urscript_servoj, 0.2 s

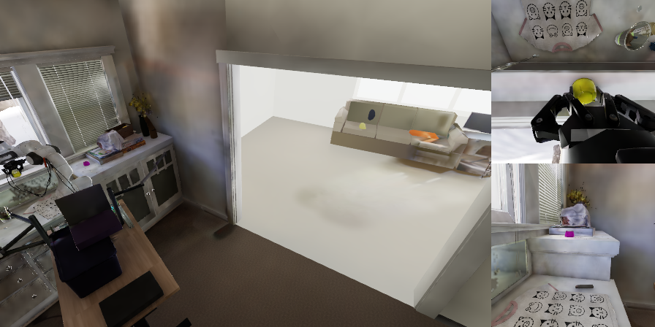R joints 19 26 12 -83 -9 119 18, 653 344 303, 19 5 -98, -27 96 0, 55. Camera -2008 -5 1477, 63 -58 -52, -68 -73 0
servoj([0.3386, 0.4476, 0.2033, -1.4510, -0.1625, 2.0834, 0.3140])
rq_move(97)

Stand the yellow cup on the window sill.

servoj([0.3384, 0.4438, 0.2023, -1.4600, -0.1617, 2.0893, 0.3137])
rq_move(31)
